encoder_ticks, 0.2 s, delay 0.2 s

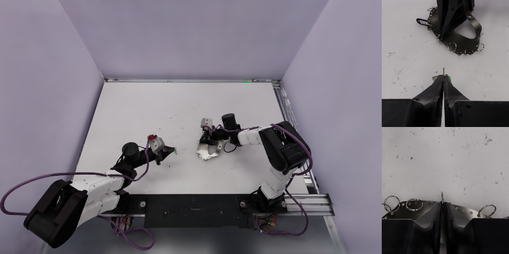R joints 23 105 43 18 -49 -36, 306 -50 32, 14 88 -46, 99 -16 0, 2. L joints -27 63 6 47 34 5, 219 93 114, 48 -86 -16, -87 -48 1, 3. Camera -110 11 854, 52 -1 -86, -1 -100 0
2310,3242,2542,2249,1496,1642,2,1746,2769,2121,2582,2434,2104,3

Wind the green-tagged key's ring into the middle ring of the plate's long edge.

2314,3248,2538,2251,1509,1649,0,1746,2769,2121,2580,2434,2104,0
